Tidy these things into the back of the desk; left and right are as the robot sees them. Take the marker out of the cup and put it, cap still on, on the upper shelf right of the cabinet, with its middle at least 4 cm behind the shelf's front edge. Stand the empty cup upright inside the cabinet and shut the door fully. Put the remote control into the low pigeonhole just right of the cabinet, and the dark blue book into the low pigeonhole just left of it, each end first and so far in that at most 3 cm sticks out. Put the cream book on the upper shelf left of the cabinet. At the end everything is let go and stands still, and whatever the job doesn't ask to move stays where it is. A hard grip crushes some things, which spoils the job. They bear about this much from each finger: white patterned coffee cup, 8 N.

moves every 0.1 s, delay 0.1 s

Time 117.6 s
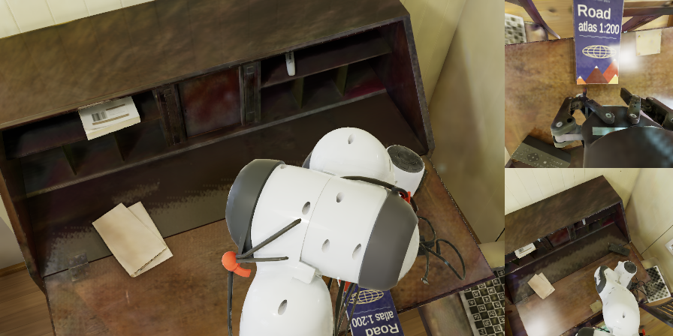C556 R556793389477597494405476479080e520645329

R522469472500500524500
R522473472500499524500
R523475474499499524500
R524476475499499524500
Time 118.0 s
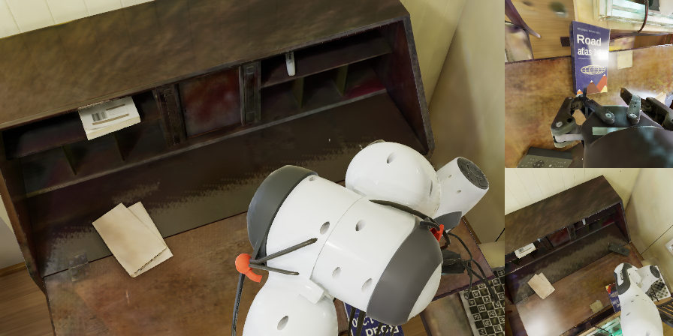C556 R560785377453588493415453478080e525645325

R525480477499499522500
R525485481498499519500
R524490485498499516500
R520495494498499510500
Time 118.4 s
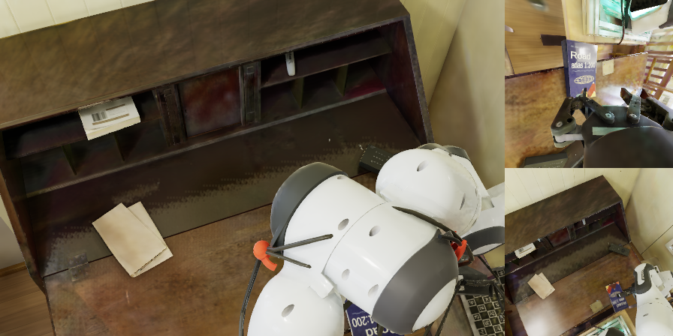C556 R563779369438578492425438476080e530646326

R518497497498500508500
R517497498497500507500
R516496497497500507500
R518496497498500507500
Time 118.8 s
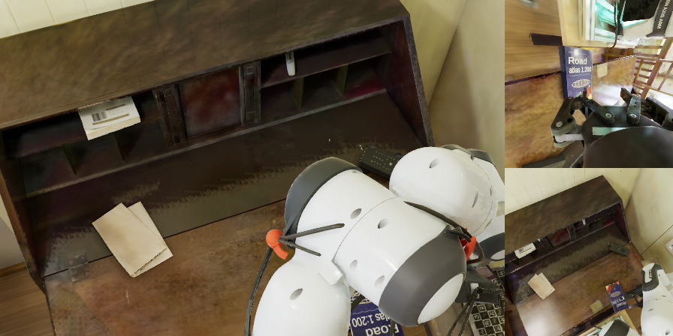C556 R564777366431572490432431475080e533648329

R518497497498501506500
R518497497498501505500
R517497497498501505500
R516497498498501505500
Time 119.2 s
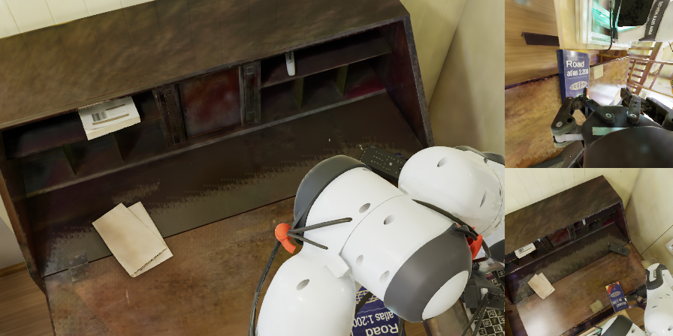C556 R566776363427568490436428475080e535650330

R515499501498501503500
R514501503
R513502504
R512501505
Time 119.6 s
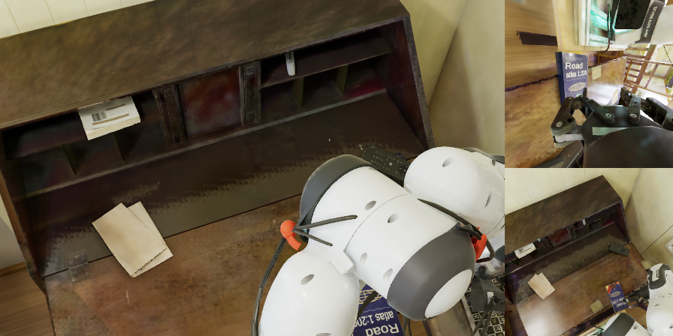C556 R566775362426566490438426475080e537651331

R512501505
R511501505
R508502503
R504502502
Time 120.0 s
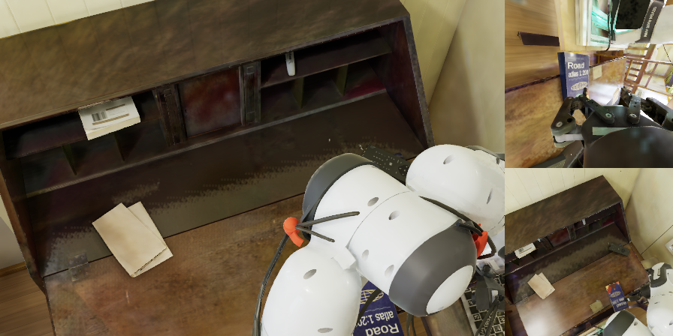C556 R570776363425566490438425476080e538652333

hold
hold
R498499500
R498498500
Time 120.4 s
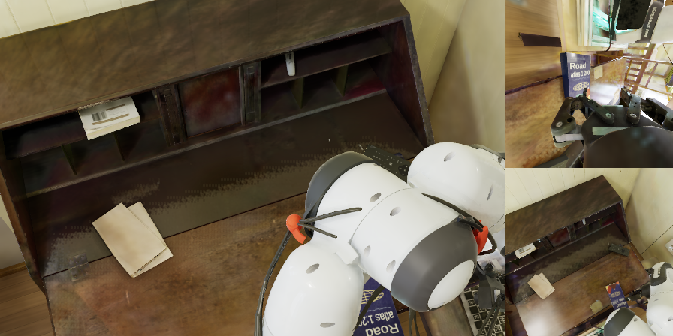C556 R570776364425566489438425477080e539653334

R498498500
R498498500
R498498499
R498498499
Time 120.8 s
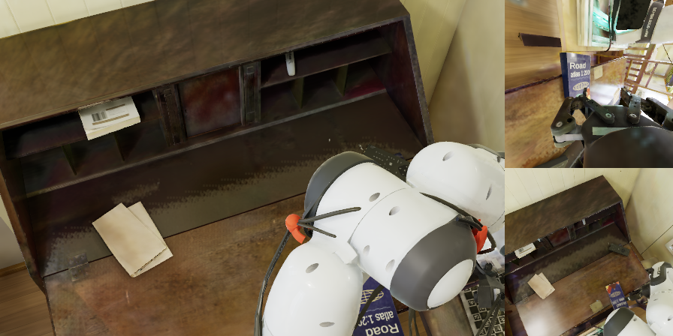C556 R570776364425566489438425477080e538653334

R498498499
R498498499
R498498500
R498499499
R498499499
R498500499
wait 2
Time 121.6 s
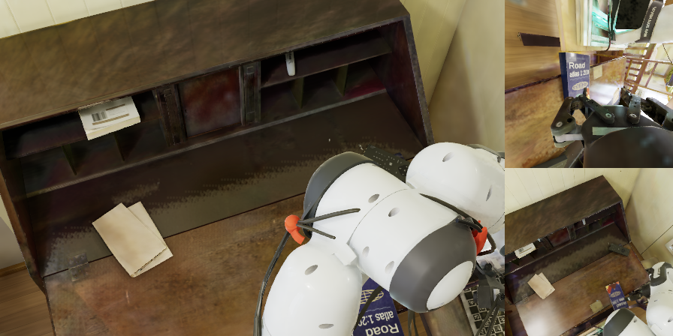C556 R569775364425565490438425477080e539653334

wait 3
R506514495499501506500
R510526490498503513500
R515538486498504520500
R521548484498504524500
